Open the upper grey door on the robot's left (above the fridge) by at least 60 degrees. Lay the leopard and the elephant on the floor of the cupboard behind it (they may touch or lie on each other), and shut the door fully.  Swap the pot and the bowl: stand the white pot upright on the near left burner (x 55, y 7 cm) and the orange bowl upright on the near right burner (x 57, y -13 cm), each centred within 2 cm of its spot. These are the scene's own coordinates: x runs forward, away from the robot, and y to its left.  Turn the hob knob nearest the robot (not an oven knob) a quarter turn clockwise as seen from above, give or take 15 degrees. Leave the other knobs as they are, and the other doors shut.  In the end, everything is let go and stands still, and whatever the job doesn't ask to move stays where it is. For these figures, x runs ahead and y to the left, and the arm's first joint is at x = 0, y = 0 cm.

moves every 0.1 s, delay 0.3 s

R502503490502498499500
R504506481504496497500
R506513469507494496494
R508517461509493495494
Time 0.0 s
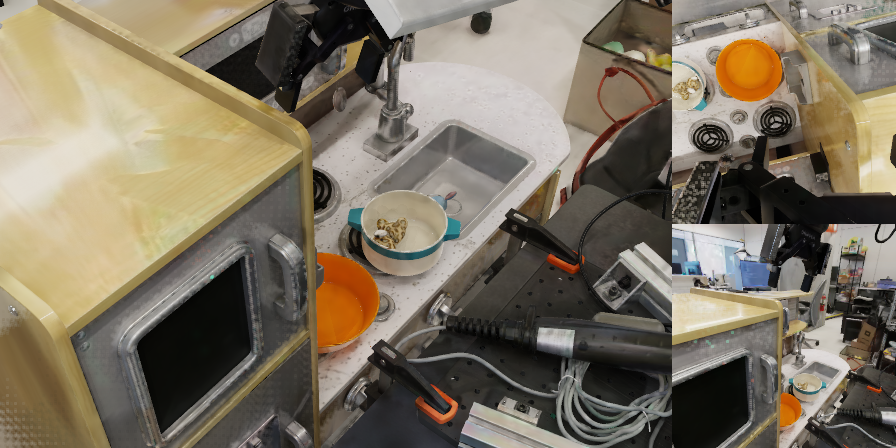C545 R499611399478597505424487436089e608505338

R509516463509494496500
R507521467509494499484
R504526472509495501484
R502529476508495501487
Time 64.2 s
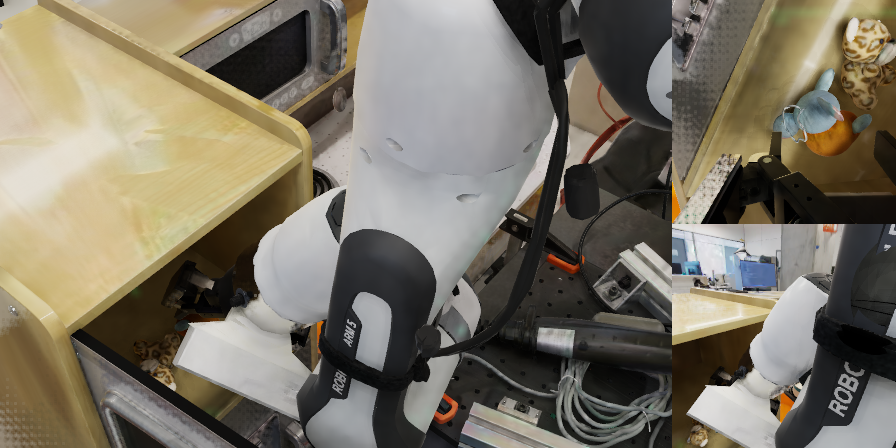C545 R469674384453581536415447508069e540535337

R537475482487489485491
R538472480485487484483
R538466478484485484491
R532456470484483486483
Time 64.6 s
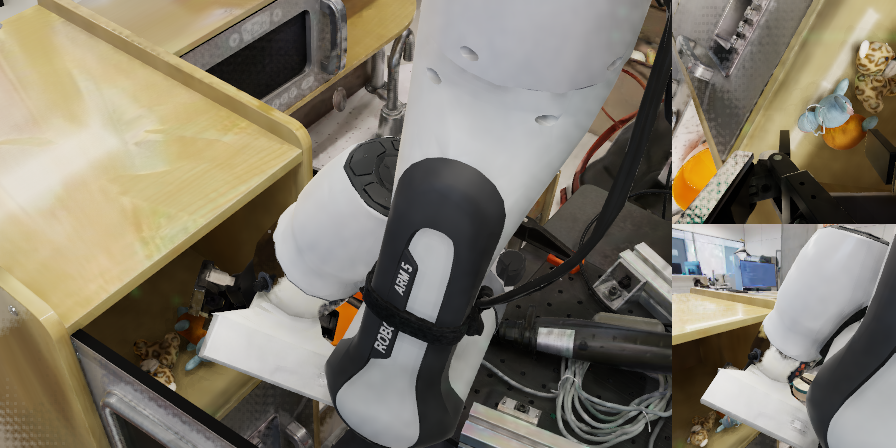C545 R477668378460588525410457507055e551524341

R526448464484481488491
R516439457484480491484
R509433452484479493491
R503431449484479495484
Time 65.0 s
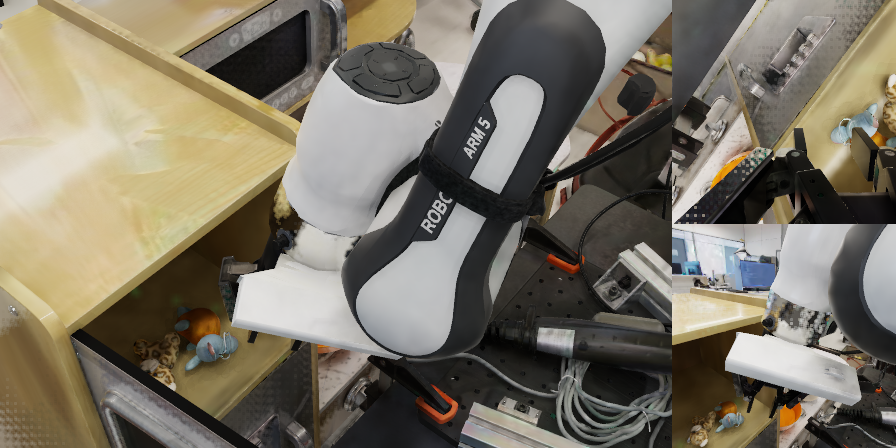C545 R487661371474596505403474499036e569512348

R498430448484479496492
R494431447484479496486
R492433446484480496492
R482440442485482496489
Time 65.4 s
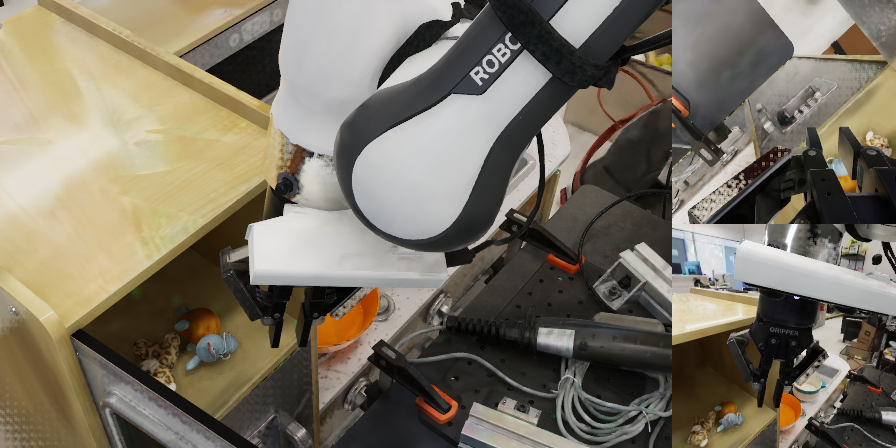C545 R492642357484598486403482481018e590506350

R474447439487485497495
R466464443491490498500
R461478448494494499500
R458489452496497498500
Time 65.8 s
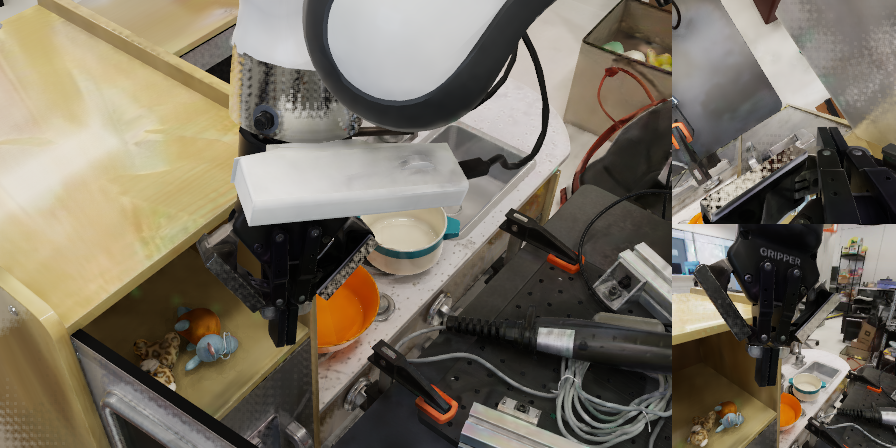C545 R491623342493595470408482465003e600505350

R464497463497500497500
R463510466497501497499
R463521466497502497499
R467522471497502498499
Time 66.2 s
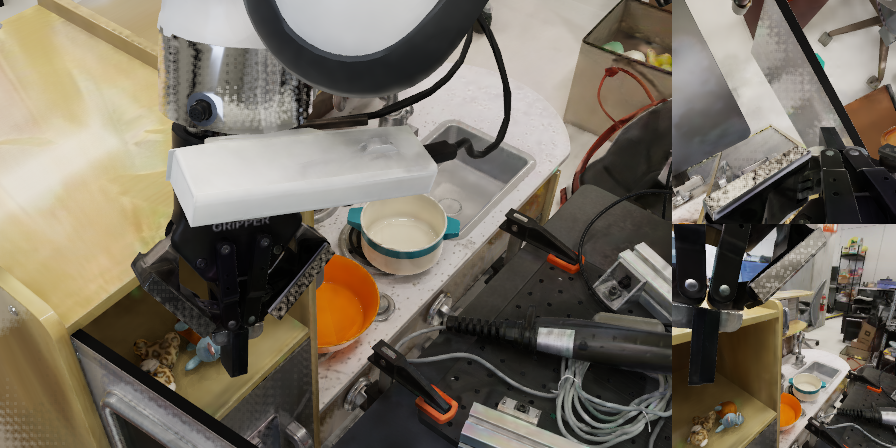C545 R484613328495594465412480458001e597505349

R472528479498503499499
R477533486498503499499
R489526497501502502499
R498518505504499504499
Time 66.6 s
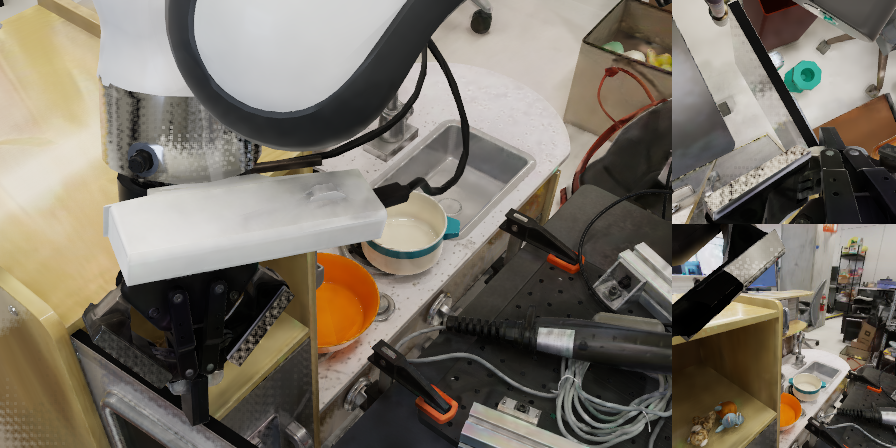C545 R479617321498593464412481457001e590506347

R511513516509496507499
R522509524513494509499
R524505523512495509499
R527502527512494509499
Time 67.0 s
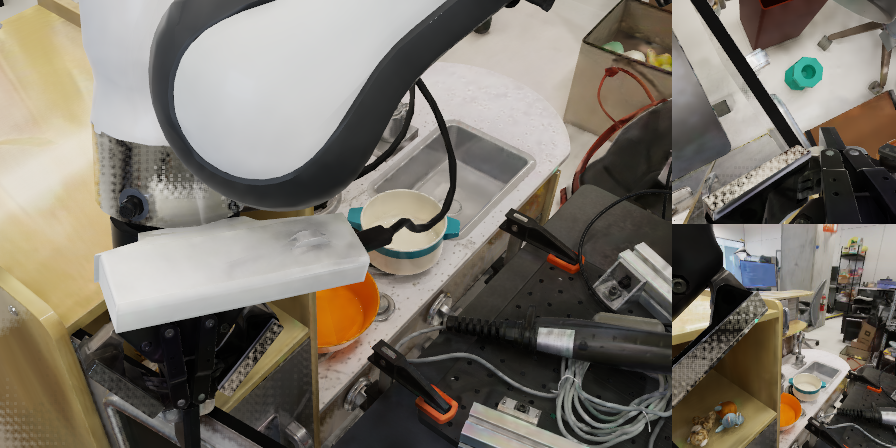C545 R478623322497594466412482457001e586506346

R526501532513494510499
R521501531512496509499
R518501535513496508499e533499497
R515501538514496508499e529500494
